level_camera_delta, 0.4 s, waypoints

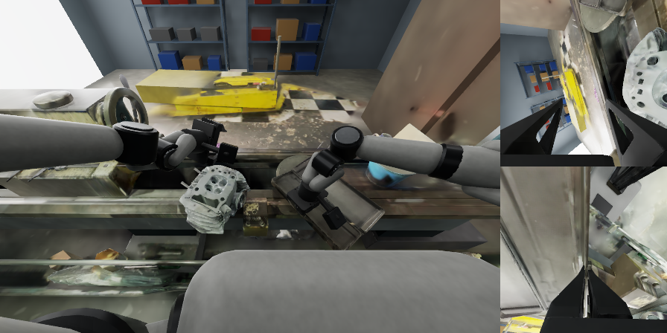R 155 475 268, -4 100 -2, -84 -4 -55, 4. L -91 312 403, 42 57 71, -29 82 -49, 70. Base. Camera 518, 0 72 70, 100 0 0

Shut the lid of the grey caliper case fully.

R502470519484507526496 L500500500500500500501 B500500500
